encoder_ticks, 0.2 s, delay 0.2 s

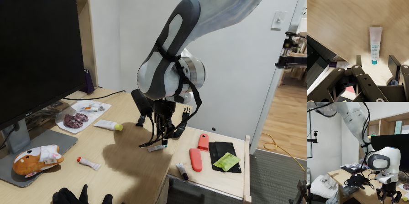R joints 0 37 -15 -115 18 151 101, 568 -162 55, 0 0 -100, 79 -61 0, 46. Camera 267 376 519, 48 -74 -46, -83 -56 5
2045,2473,1882,736,2256,3766,3196,46

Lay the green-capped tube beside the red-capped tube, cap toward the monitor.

2027,2527,1899,774,2268,3785,3180,45
